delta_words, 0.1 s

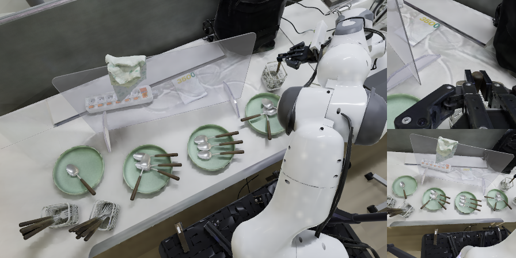R 366 834 670, -77 56 31, 40 4 92, 15. Camera 1039, 0 92 38, 100 0 0

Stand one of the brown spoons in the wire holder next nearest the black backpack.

R right 4 down 7 away 9 tipaway 2 tipright 1 close 15
